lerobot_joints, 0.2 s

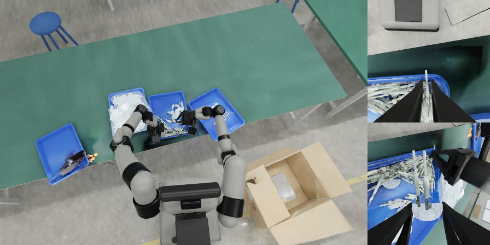R joints -12 6 -3 -82 -56 -87 -65, 449 23 124, -2 77 -64, -2 64 77, 39. L joints -52 25 -64 -53 -48 -68 -55, 395 164 38, -30 -2 -95, -4 100 -1, 11. Camera -49 16 1284, 39 -2 -92, -7 -100 -1
{"right_j1.pos": -11.9, "right_j2.pos": 5.7, "right_j3.pos": -3.4, "right_j4.pos": -82.3, "right_j5.pos": -55.6, "right_j6.pos": -86.6, "right_j7.pos": -65.0, "right_grip.pos": 44, "left_j1.pos": -51.6, "left_j2.pos": 24.6, "left_j3.pos": -64.2, "left_j4.pos": -52.7, "left_j5.pos": -48.1, "left_j6.pos": -67.7, "left_j7.pos": -54.8, "left_grip.pos": 13}

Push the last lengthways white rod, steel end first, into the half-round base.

{"right_j1.pos": -11.9, "right_j2.pos": 5.7, "right_j3.pos": -3.4, "right_j4.pos": -82.3, "right_j5.pos": -55.6, "right_j6.pos": -86.6, "right_j7.pos": -65.0, "right_grip.pos": 0, "left_j1.pos": -51.3, "left_j2.pos": 24.4, "left_j3.pos": -64.4, "left_j4.pos": -52.7, "left_j5.pos": -48.1, "left_j6.pos": -66.9, "left_j7.pos": -55.0, "left_grip.pos": 0}
